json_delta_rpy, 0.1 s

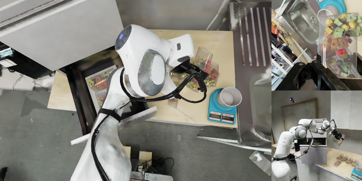R 648 -379 399, -1 -72 -70, 66 52 -54, 61. Camera 438 -208 952, 24 12 -96, 3 -99 -11

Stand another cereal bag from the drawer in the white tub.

{"arm": {"position": {"x": -1.1, "y": -13.2, "z": -3.8}, "rotation": {"roll": -0.6, "pitch": -2.0, "yaw": -1.0}}}
